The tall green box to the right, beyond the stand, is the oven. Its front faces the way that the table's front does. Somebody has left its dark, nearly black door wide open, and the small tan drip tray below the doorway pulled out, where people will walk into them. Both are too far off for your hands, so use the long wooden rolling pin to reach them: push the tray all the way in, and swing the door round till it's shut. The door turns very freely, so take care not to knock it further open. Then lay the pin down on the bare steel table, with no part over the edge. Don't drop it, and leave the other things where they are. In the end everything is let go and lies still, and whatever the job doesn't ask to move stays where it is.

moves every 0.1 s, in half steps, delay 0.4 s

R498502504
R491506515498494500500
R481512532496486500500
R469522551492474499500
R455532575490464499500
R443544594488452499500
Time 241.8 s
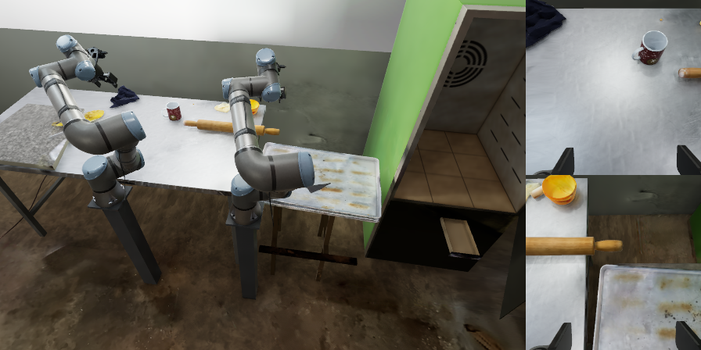C545 R508704575509589544599499483088 L306702608510588546599497483088

R433558615486444501500
R424572630486434501500
R417586643486428503500
R412602653488422505500
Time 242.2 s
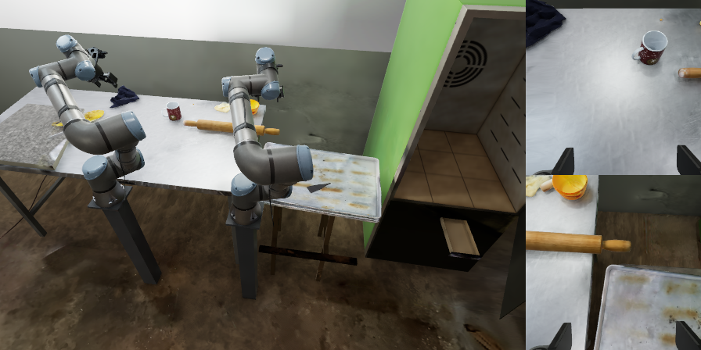C545 R504707581504591542600498494088 L306702608510588546599497483088

R409618660491416507500
R409632661495414511500
R409646660497410512500
R413658655501410514500
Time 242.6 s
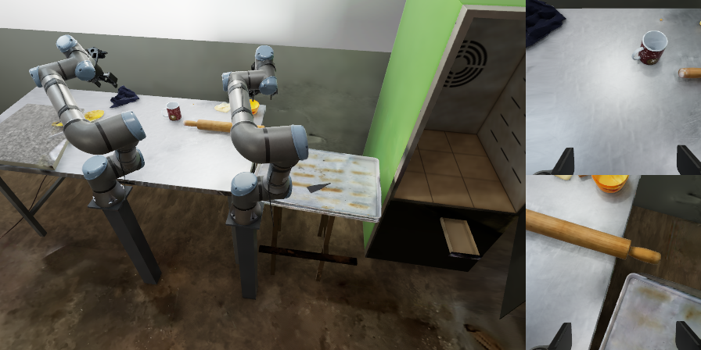C545 R494716597493593535598499522088 L306702608510588546599497483088

R416670649506410516500
R421676638508414519500
R426682626512416521500
R433682613514422523500
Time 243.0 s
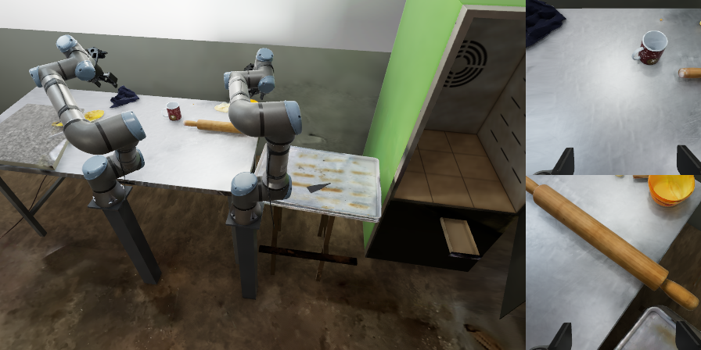C545 R483732616477594527583504556088 L306702608510588546599497483088

R439678598516426523500
R448670583518434522500
R454658569518440520500
R461642554518448520500
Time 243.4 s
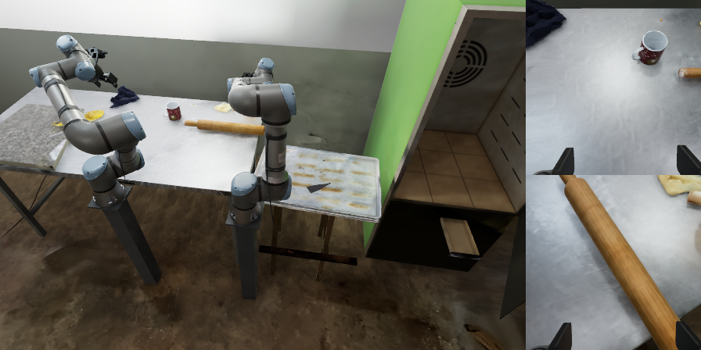C545 R474754633462590519557507582088 L306702608510588546599497483088

R468622543518456516500
R477598532515466515500
R484572522511476511500
R489546513507486507500
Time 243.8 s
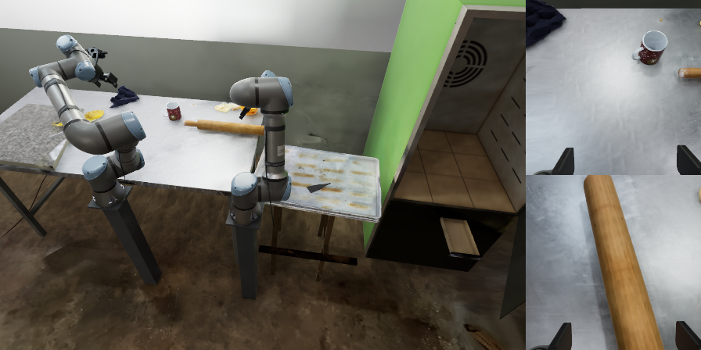C545 R467774642449585513532505595088 L306702608510588546599497483088

R495526509504492504500
R496514504
R498506504
hold
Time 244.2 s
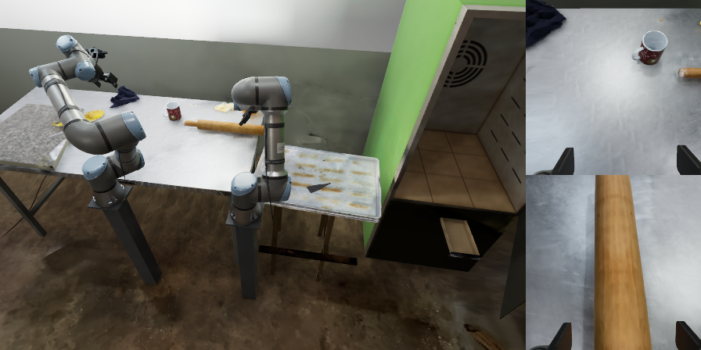C545 R465785646443582510519501598088 L306702608510588546599497483088

hold
hold
hold
hold
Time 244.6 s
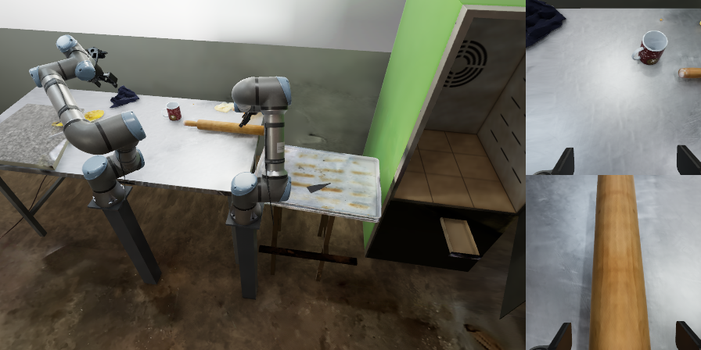C545 R464787646442581510517500598088 L306702608510588546599497483088

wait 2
R498504498
R496510498
R490520497
R486530497
R482536496
R480540496
R480542496
R480544496
R482546498
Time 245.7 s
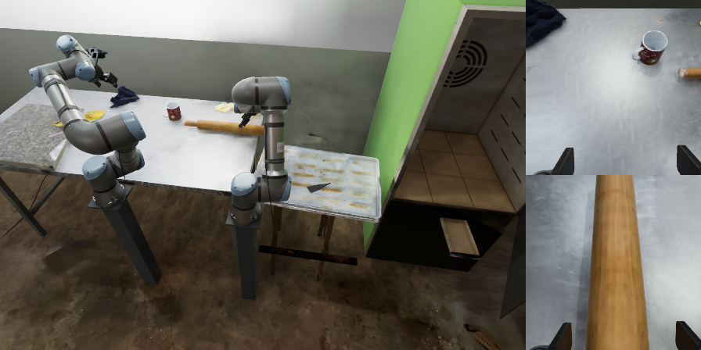C545 R463789647442581510517500599088 L306702608510588546599497483088

R482546498
R484546498
R486544499
R488536499
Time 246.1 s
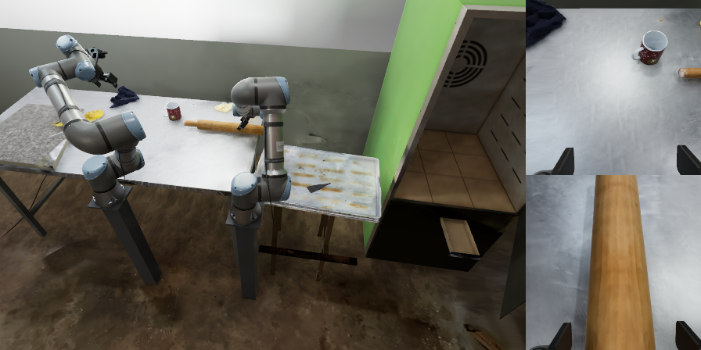C545 R461794647442581510517500599088 L306702608510588546599497483088

R490530499
R494520497498502500460
R496514496498502500460
R498510496498500500460
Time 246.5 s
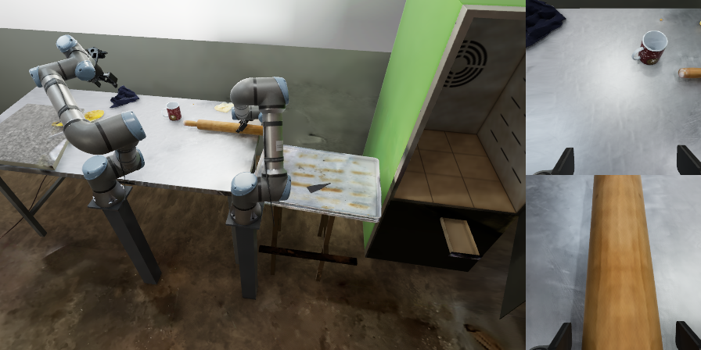C545 R459799647442581510517500599088 L306702608510588546599497483088

R498506496
R500504496500500500460
R500504498500500500460
R500504498500500500460
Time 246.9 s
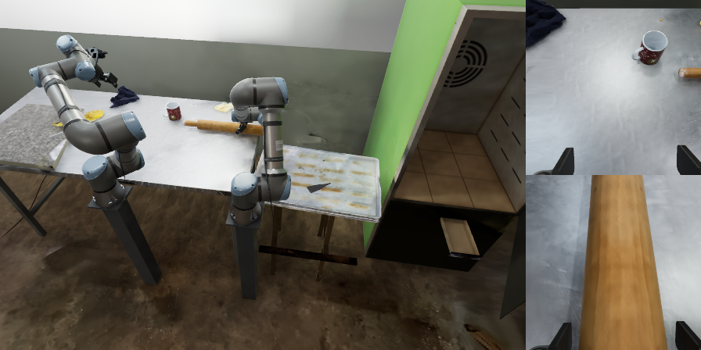C545 R458801647442581510518500598073 L306702608510588546599497483088

R500504498500500500460
R500504498
R500504498
R500504498
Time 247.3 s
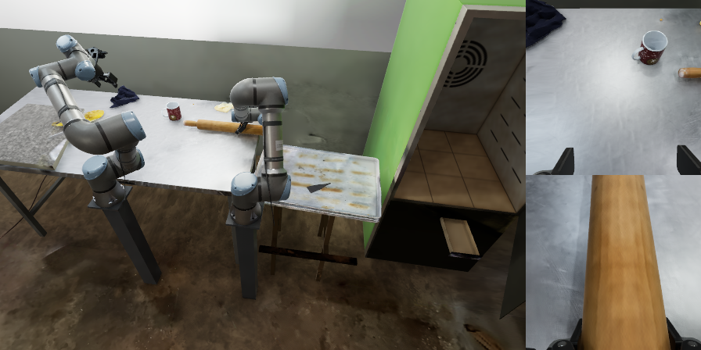C545 R458801647442581511518500598065 L306702608510588546599497483088

R500504496
R500498496
R500492496
R500482496
R500470496
R500458498
R500448502
R500444504
R500450504
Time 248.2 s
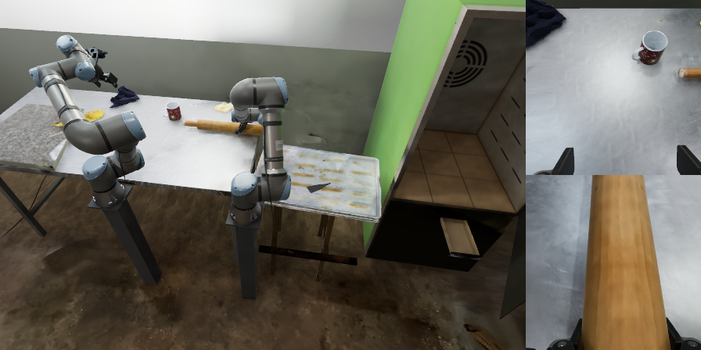C545 R458801646442581510518500598065 L306702608510588546599497483088

R500448504
R500446504
R500444504
R500442504
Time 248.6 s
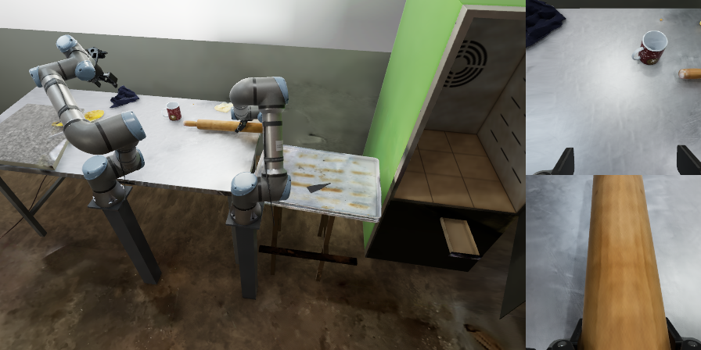C545 R458796646442581510518501598065 L306702608510588546599497483088

R500450504
R500448504
R500448504
R501444506
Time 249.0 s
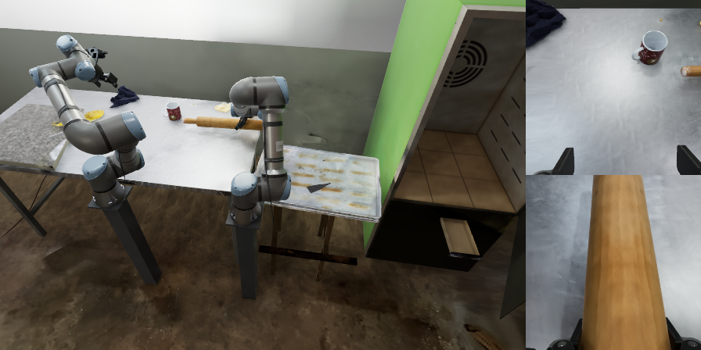C545 R458791646442581510518501598065 L306702608510588546599497483088

R501442506
R500450504
R500448504
R500448504
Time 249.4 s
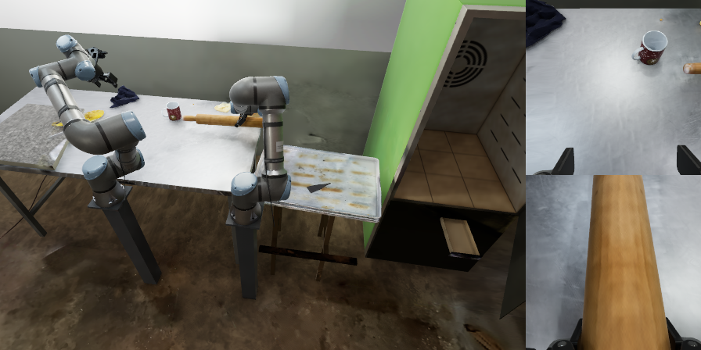C545 R458786646442581510518501598065 L306702608510588546599497483088

R500444504
R500442504
R500450504
R500448504
